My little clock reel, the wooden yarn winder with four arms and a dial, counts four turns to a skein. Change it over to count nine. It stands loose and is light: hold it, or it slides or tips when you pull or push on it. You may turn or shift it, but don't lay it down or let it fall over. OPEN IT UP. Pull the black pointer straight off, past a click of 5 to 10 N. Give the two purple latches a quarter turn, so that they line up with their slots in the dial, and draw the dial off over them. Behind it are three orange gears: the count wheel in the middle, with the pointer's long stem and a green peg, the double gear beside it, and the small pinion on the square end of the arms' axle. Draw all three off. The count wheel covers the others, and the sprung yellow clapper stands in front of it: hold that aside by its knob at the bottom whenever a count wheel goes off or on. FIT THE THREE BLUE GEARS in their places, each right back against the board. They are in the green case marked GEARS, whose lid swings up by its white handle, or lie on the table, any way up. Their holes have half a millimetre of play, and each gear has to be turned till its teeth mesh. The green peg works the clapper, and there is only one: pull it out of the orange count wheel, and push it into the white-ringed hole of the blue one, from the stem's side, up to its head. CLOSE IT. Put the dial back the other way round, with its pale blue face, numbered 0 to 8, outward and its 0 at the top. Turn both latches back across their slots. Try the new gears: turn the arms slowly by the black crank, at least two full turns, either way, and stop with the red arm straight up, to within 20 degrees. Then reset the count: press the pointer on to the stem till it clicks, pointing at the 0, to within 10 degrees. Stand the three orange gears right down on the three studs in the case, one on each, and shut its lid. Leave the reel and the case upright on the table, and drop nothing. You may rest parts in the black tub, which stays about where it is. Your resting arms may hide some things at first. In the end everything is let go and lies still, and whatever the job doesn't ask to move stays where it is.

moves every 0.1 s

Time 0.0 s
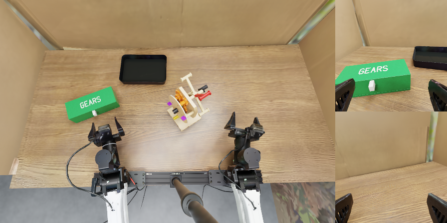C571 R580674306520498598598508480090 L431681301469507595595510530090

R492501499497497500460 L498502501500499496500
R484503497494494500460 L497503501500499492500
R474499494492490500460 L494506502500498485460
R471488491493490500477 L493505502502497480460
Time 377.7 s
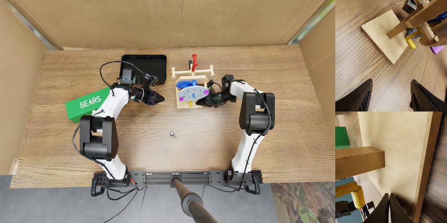C571 R537720336417555495555583504000 L492698334578562510554442439047

R508519494497499493500 L500505482514515516500
R512530491496499488500 L498507483515516517500
R516541487494498484500 L498509483514517517500
R516540486493498484500 L498508484514518517500
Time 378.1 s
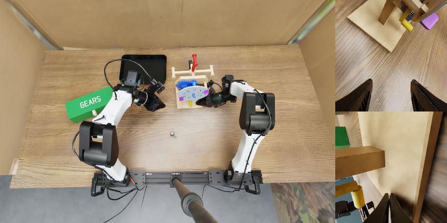C571 R537720336417555495555583505000 L493699328570571506551456426047

R516539486493498485500 L498508485513518516500
R516539487493498485500 L498508485513519516500
R516539487493498485500 L498508486512519516500
R516539487494498485500 L498508486511520515500
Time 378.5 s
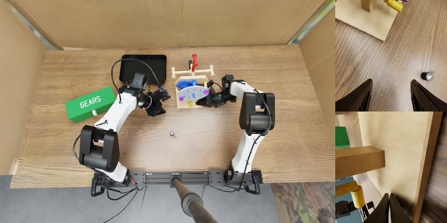C571 R537720336417555495555583505000 L494701321557582501538474411047

R516539487494498485500 L498508487511520515500
R516539487493498485500 L499507487511520514500
R516539486493498485500 L499507487510521514500
R516539487493498485500 L499507487509521514500
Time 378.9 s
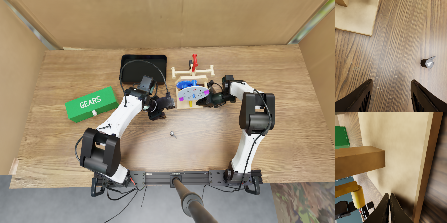C571 R537720336417555495555583505000 L495703315545589498520488403047

R516539487493498485500 L499507488509521514500
R516539487494498485500 L500505489509521513500
R516539487494498485500 L501504489509522513500
R516539487493498485500 L501504490508522513500
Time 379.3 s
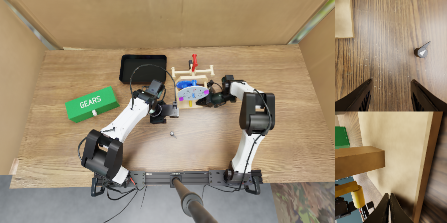C571 R537720336417555495555583505000 L496704310532595495497496400047

R516539486493498485500 L502504491508522512500
R516539487493498485500 L503503492508522511500
R516539487494498485500 L504503493508522511500
R516539487494498485500 L505502492508522511500
